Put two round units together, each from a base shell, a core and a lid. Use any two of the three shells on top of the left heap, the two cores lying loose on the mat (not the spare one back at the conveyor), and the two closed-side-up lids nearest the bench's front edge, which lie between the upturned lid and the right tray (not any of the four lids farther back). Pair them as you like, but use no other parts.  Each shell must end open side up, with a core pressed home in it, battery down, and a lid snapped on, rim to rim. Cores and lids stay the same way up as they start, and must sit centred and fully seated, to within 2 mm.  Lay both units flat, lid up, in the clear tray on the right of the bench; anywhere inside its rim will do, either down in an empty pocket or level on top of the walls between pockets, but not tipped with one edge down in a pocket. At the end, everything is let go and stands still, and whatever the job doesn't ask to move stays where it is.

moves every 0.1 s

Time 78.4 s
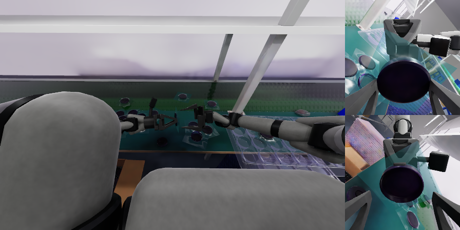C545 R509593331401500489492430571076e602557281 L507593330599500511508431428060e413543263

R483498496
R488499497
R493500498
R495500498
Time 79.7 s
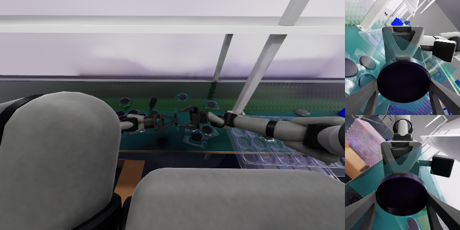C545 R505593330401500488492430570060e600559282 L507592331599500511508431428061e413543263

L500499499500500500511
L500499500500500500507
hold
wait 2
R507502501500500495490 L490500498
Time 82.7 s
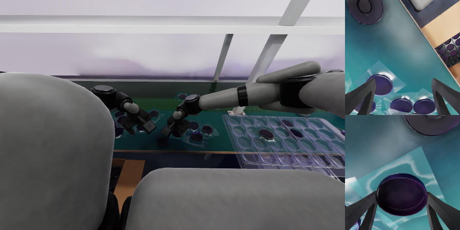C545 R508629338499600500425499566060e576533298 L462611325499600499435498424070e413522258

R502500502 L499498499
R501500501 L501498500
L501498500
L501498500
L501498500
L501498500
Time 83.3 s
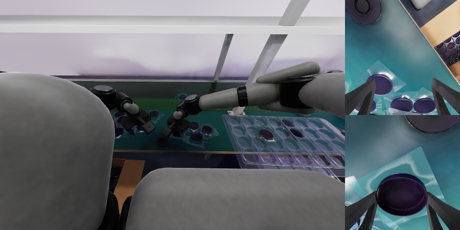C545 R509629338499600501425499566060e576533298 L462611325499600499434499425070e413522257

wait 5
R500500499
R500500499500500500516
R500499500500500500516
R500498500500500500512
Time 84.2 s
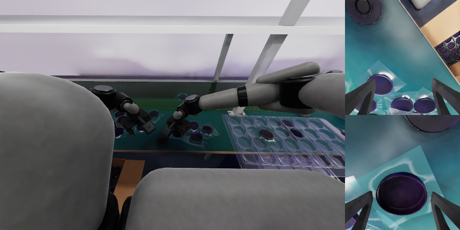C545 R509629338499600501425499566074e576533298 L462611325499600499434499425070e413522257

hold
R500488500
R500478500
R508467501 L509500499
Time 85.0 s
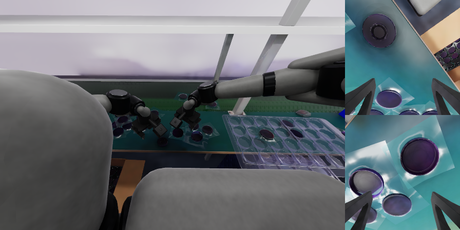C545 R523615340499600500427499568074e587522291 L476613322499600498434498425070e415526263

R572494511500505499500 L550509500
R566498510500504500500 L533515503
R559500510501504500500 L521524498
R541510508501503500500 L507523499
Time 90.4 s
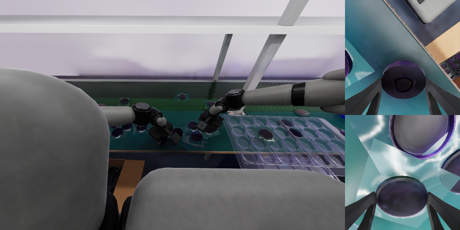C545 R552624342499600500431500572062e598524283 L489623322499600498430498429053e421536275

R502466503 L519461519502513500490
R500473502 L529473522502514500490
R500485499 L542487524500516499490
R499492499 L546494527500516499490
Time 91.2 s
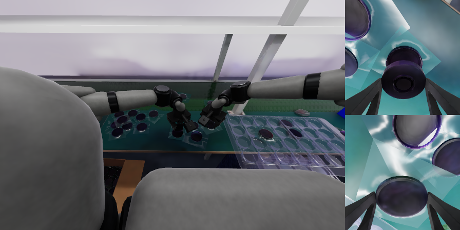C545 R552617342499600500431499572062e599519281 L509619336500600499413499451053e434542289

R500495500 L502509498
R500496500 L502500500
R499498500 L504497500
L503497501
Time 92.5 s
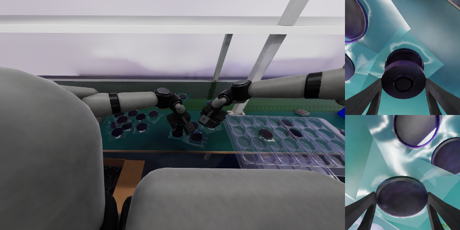C545 R552616342499600500431499572062e600519281 L509621337500600500412500452053e435542290

L498518501
L498520498
L500517496
L500513496
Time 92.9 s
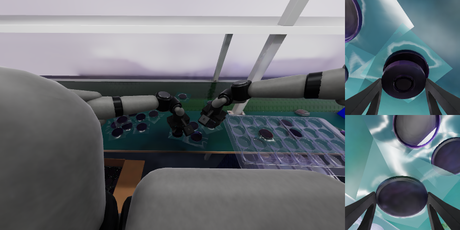C545 R552616342499600500431499572062e600519281 L509626338500600501412500452053e436545290

L499511497
L497513495
L498509495
L498509495
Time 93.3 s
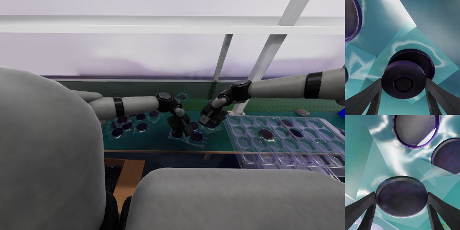C545 R552616342499600500431499572062e600519281 L509627338500600501412500453053e436545290

L497509495
L497509495
L497503495
L497498495
L497494495
L498491497
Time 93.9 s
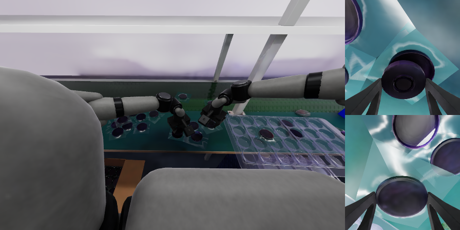C545 R552616342499600500431499572062e600519281 L510627337500600501412500453053e436545290

L498494497
L497497499
L497499499
L497499499
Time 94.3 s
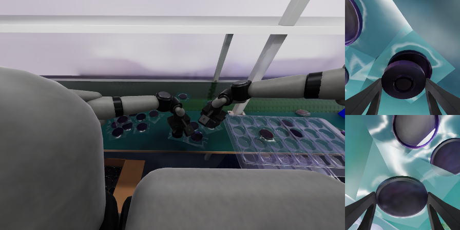C545 R552616342499600500431499572062e600519281 L509626337500600500412500453053e436545290

L498499499
hold
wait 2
L498500498
L497501495
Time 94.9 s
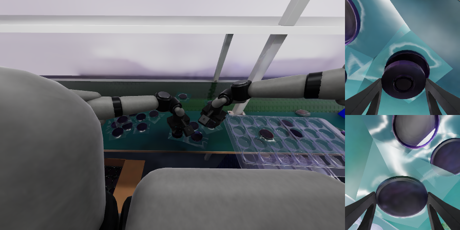C545 R552616342499600500431499572062e600519281 L509626337500600500412499452053e435544290

L497502496
L498504497
L499504498
L501502498
L501502499
L501502499
L501502499
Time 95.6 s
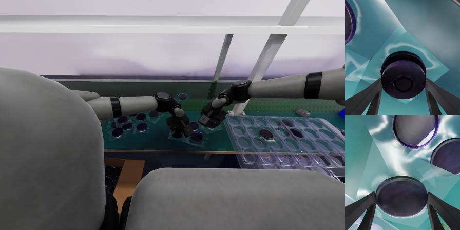C545 R552616342499600500431499572062e600519281 L508626336499600499412499452053e435544289

hold
hold
hold
L500504500
L500508500
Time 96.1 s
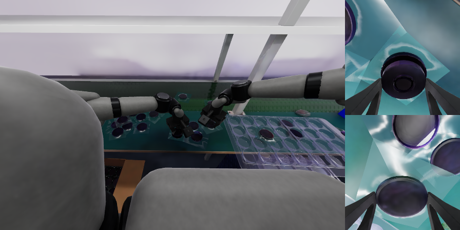C545 R552616342499600500431499572062e600519281 L508627336500600500412500452053e435544289

L499509500
L500509499
L501508499
L500507499
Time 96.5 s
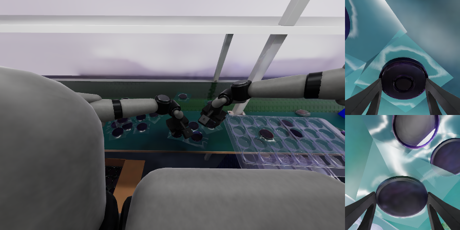C545 R552616342499600500431499572062e600519281 L508629336499600500412499452053e435546289

L500504499
L500504499
L500504499
L500504499
L500504498
L500504498
L500504498
L500504499
L500504499
L500504498
L499504499
L499504499
L500504499
L500504499
L499504499
L499498498
L500492498
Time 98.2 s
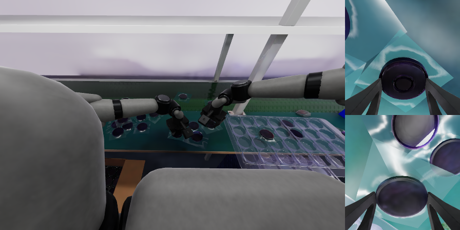C545 R552616342499600500431499572062e600519281 L508629336499600500412500452053e435546290

L500488499
L500486500
L498489502
L498493502
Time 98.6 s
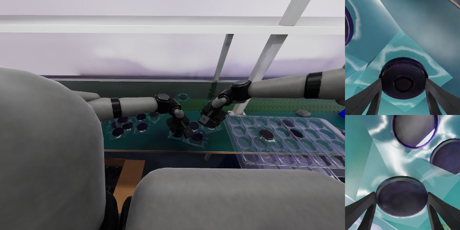C545 R552616342499600500431499572062e600519281 L508627335500600499412499453053e435544289

L500495502
L500496502
L500496502
L500495502
L500496502
L500496502
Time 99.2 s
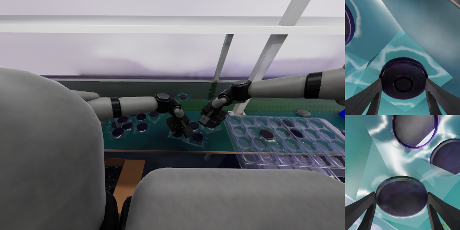C545 R552616342499600500431499572062e600519281 L508626335499600499412499453053e435544289

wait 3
L500504500
L500510500
L500511499
L499511499
L502508498
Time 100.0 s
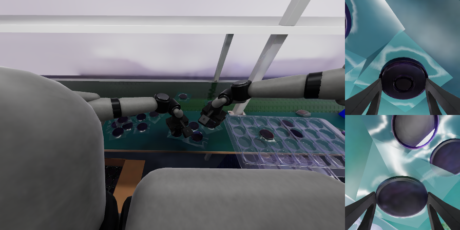C545 R552616342499600500431499572062e600519281 L507627336499600500412499452053e435545289

L502506498
L501504498500501500514
L500504498500501500513
L501503498500500500509
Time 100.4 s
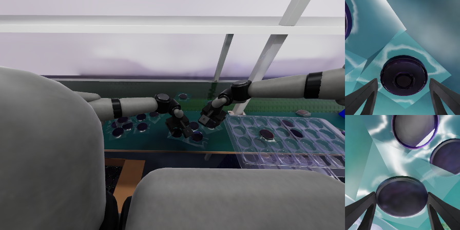C545 R552616342499600500431499572062e600519281 L508628337499600500412500452064e435545289

L500503497
L500494497
L501485498
L497470500500499500500
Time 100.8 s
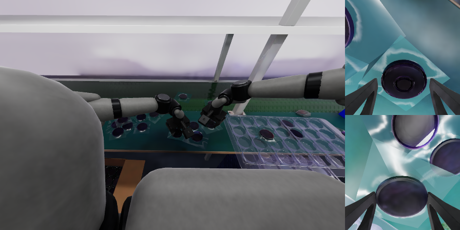C545 R552616342499600500431499572062e600519281 L509626334500600499412499453065e434544289

L491460501500497500500
R493499497 L476461505502493501500
R485500494500499500490 L465469503502490501500
R472500490500497500490 L448480498500487501500
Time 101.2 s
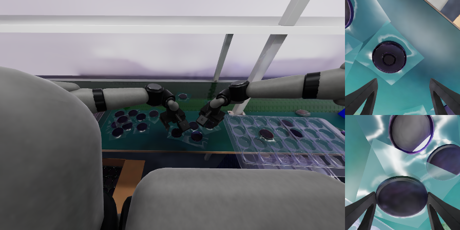C545 R548616341499600501431499572062e599519282 L499614334500600499416499445065e428535283

R463501486500495500490 L439483499501485501500
R462501485500494500490 L434483499501485501500
R465501487500495500490 L436483498501485501500
R475500491500497499490 L441483499502486501500
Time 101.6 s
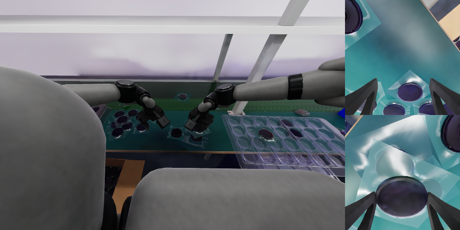C545 R534617336498600500426498567062e595520286 L474610332499600498430498429065e419525269

R481500492 L446484498502488500500
R491501496 L457485498501491500500
R497500498 L463487499501492501500
L474490501501495500500
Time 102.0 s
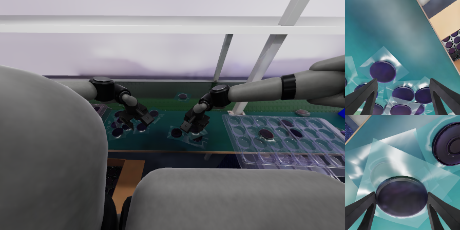C545 R530617335499600501425499567062e593521287 L458607331499600498438497422065e416518260

L481491502501497500500
L489493503
L496494503
L500494503
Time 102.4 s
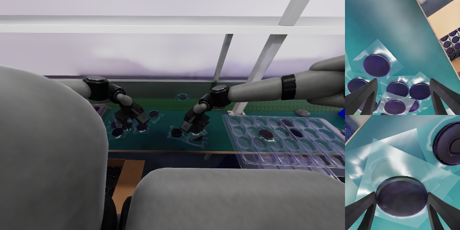C545 R530617335499600500426499567062e593521287 L455606331498600498440497420065e415517258

L500494503
L500494503
L499496503
L500498501
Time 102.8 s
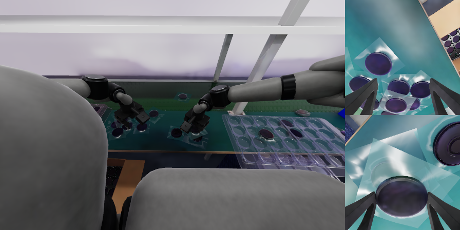C545 R530617335499600500425499567062e592521288 L455605331498600499440498420065e415517258

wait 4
R491499501
R482500502
R466500502
R456499505
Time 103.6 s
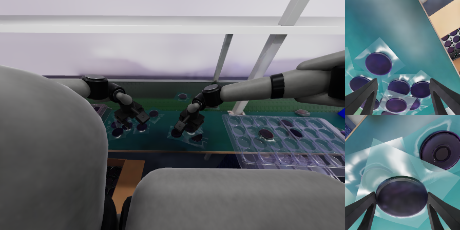C545 R522616336501600501426499567062e588523291 L455605331498600499440498420065e415517258

R453502504
R456506500
R472512500
R483516500
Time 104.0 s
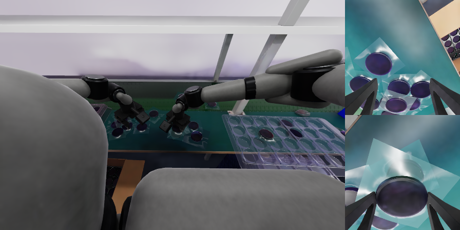C545 R507619337500600500425500566062e578528297 L454605331498600499440498420065e415517258

R495519501
R499518502
R499515500
R498512500
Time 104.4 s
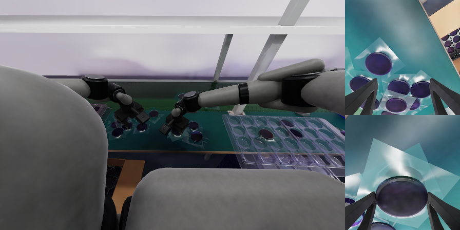C545 R507625337500600500426500567062e577532298 L454605331498600499440498420065e415517258

R498508501
R500508501
R500506500
R500506500
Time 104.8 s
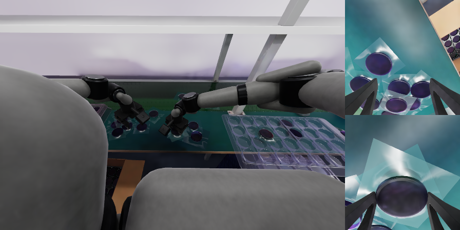C545 R507626338500600500426500567062e576533298 L455605331498600499440498420065e415517258

R500506500
R500505501
R500495501
R500485501
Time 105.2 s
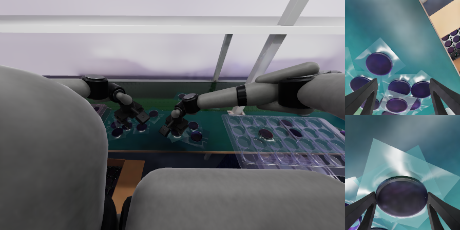C545 R507627337500600500425500567062e577533298 L454605331498600499440498420065e415517258

R506476500
R512469501
R527472503
R538479501
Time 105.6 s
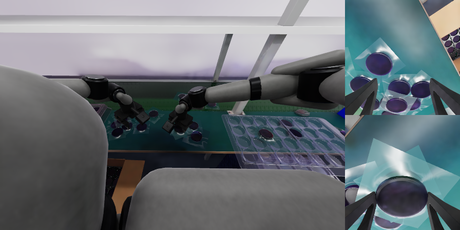C545 R513618336499600500425499566062e582526295 L454605331498600499440498420065e415517258

R542487499
R541491499
R531493498
R524493499
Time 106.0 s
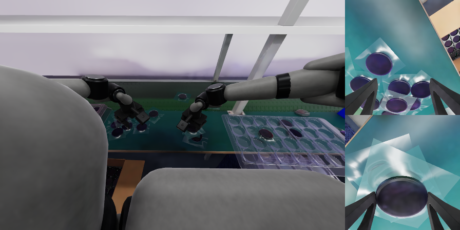C545 R528615335500600500426500567062e591521288 L455605331498600499440498420065e415517258

R511494500
R503496501
R498497501
R498497501
R498497501
R498497501
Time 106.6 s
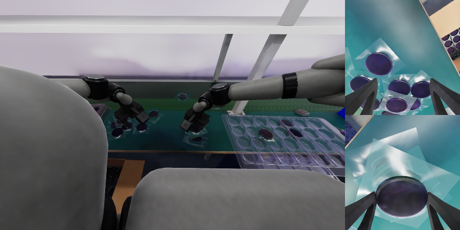C545 R530615335500600500426500567062e593520287 L455605331498600499440498420065e415517258

R498497501
R499497500
R500498500
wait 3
R509499500
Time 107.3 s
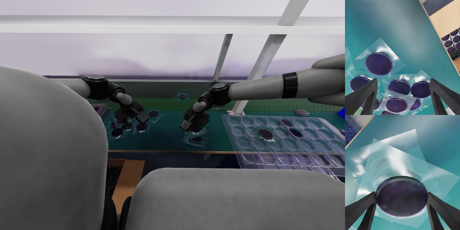C545 R530615335499600500425499567062e594520286 L455605331498600499440498420065e415517258

R518498499
R535496499
R547497498
R560496499
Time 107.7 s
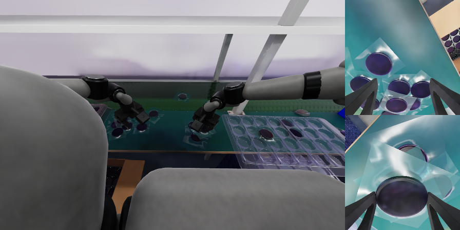C545 R543614333498600500425499566062e600517279 L455605331498600499440498420065e415517258

R566495499
R569495499
R571496499
R571496498
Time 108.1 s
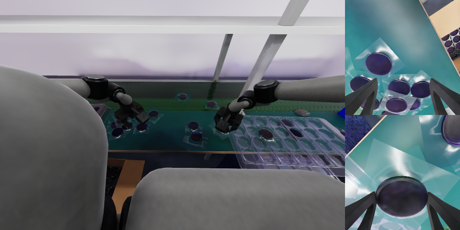C545 R569612332498600500425499566062e607513267 L455605331498600499440498420065e415517258

R570495497
R568496497501501499490
R565497497
R553502498
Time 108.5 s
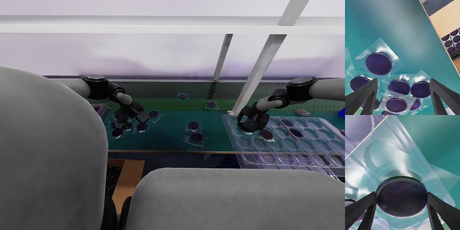C545 R595609331499600502425498566062e611511260 L455605331498600499440498420065e415517258

R544510496
R526519496
R513524498
R504521498
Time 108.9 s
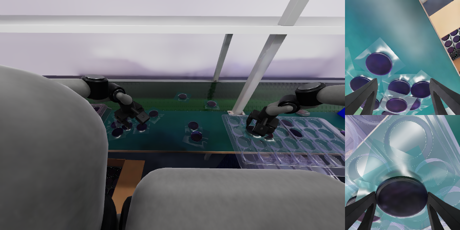C545 R605616330499600501425499566062e612514260 L455605331498600499440498420065e415517258

R500517499
R500508501
R502504501
R502501501
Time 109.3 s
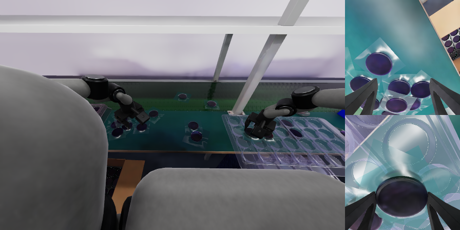C545 R604619330499600501425499566062e612515261 L455605331498600499440498420065e415517258

R501501501
R501501501
R501501501
hold
hold
